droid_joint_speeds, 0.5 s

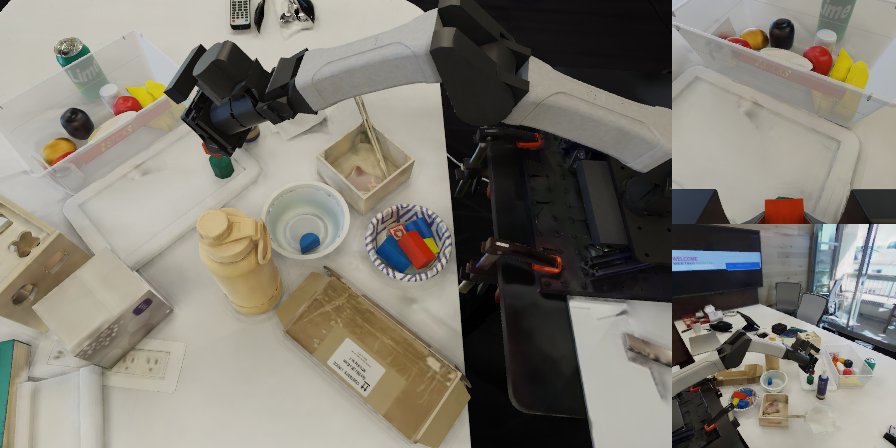R joints -10 167 136 -9 4 3, 667 -123 95, 75 -20 -63, -25 -97 0, 26. Camera 424 341 723, 3 -45 -89, -100 -7 0

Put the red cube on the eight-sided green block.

[0.00, 0.06, -0.01, 0.12, 0.00, -0.01, 0.80]
